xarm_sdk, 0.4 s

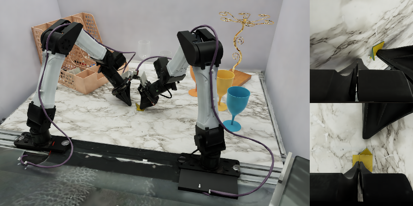R 293 -4 21, 4 79 -62, 100 -5 1, 0. L 316 60 14, -3 -61 -80, 2 -80 60, 0. Camera -641 -243 687, 81 16 -56, 19 -98 0
right.set_servo_cartesian([292.6, -3.8, 21.2, 178.9, -52.0, 88.3])
right.set_gripper_position(0)
left.set_servo_cartesian([316.3, 59.7, 14.1, 142.8, 2.3, 0.1])
left.set_gripper_position(0)

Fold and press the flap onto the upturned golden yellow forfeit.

right.set_servo_cartesian([288.6, -8.6, 16.1, 181.0, -51.2, 86.2])
left.set_servo_cartesian([317.9, 34.7, 18.8, 141.9, 0.6, -3.5])
